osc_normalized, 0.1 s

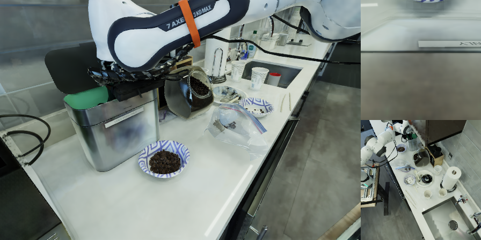R 576 506 88, 7 3 -100, -34 94 0, 62. Camera 78 559 412, 74 -38 -55, -45 -89 0

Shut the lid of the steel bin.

[-0.001, -0.001, 0.030, 0.000, 0.000, 0.000, -0.41]
